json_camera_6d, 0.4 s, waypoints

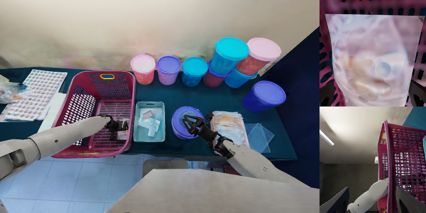R 129 63 573, -77 -57 29, 1 45 89, 59. L -292 175 882, 27 43 86, -96 12 24, 90. Base. Head 0 63. Camera 894, 0 -44 -90
{"right": {"position": [0.129, 0.063, 0.573], "rotation": [0.636, -0.693, 0.340, 0.009, 0.447, 0.895], "gripper": 0.059}, "left": {"position": [-0.292, 0.175, 0.882], "rotation": [0.001, 0.894, -0.447, -0.963, 0.122, 0.241], "gripper": 0.090}, "base": [0.000, 0.000, 0.000], "head": [0.001, 1.103]}

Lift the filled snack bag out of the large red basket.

{"right": {"position": [0.129, 0.063, 0.573], "rotation": [0.636, -0.693, 0.339, 0.009, 0.446, 0.895], "gripper": 0.060}, "left": {"position": [-0.294, 0.165, 0.861], "rotation": [0.001, 0.895, -0.445, -0.889, 0.204, 0.409], "gripper": 0.090}, "base": [0.000, 0.000, 0.000], "head": [0.000, 1.104]}
